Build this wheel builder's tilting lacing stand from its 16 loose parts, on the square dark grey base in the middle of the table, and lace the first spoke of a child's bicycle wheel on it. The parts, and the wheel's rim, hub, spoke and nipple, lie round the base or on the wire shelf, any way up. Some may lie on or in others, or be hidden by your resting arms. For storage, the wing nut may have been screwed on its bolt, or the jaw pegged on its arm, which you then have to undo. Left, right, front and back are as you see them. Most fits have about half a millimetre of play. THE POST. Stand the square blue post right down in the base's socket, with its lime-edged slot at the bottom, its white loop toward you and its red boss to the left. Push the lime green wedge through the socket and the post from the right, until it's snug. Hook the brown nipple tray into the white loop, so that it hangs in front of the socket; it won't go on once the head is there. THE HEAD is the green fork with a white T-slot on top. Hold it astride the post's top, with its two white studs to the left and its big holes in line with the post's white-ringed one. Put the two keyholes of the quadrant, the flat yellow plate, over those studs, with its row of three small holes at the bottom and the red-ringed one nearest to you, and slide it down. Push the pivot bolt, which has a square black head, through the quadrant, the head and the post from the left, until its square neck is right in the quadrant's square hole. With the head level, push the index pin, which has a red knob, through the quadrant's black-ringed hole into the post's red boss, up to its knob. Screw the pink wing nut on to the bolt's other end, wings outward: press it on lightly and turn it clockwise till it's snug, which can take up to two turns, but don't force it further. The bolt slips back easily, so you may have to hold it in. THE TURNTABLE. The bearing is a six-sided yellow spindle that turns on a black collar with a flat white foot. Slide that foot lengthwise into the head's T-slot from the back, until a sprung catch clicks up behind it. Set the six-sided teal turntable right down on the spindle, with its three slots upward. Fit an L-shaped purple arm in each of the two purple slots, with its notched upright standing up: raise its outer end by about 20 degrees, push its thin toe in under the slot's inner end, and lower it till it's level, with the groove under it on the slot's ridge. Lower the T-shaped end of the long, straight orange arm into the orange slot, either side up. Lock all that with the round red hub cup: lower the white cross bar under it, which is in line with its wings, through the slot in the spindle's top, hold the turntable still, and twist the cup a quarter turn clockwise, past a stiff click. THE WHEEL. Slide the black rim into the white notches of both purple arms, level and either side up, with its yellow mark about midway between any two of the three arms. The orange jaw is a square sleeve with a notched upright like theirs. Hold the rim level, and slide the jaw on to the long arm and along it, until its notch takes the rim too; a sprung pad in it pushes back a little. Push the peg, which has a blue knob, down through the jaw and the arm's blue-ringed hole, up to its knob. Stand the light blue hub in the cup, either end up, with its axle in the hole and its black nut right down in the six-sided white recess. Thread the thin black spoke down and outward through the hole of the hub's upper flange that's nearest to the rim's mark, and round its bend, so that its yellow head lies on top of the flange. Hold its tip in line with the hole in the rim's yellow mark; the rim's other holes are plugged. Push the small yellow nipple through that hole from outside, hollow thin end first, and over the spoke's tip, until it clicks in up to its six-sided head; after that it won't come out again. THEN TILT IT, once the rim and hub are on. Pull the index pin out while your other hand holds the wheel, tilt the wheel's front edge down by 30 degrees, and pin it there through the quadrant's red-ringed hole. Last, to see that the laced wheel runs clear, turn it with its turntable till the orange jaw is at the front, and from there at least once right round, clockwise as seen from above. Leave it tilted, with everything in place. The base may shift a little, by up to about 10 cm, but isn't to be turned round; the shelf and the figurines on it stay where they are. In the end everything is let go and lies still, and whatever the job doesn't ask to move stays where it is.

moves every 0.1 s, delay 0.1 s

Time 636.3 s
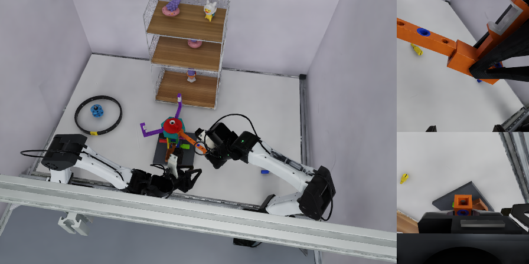C557 R511756390466587534433503425022 L500758379576527559563448442043

R504507496
R504506496498499498490
R503505497498500497490
R503504497498500498490
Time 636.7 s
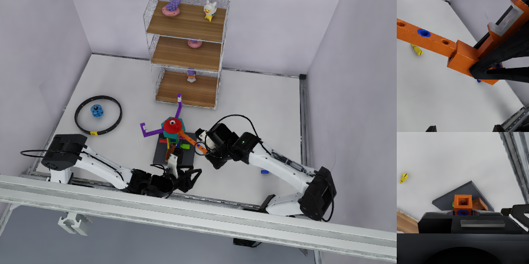C557 R511756390465587535434503425022 L500758379576527559563448442043

R503504497498500498490
R503504497498500498490
R503504497498500498490
R503504497
R503504497
R503504497
R503504498
R503503498
R502503498
R502502498
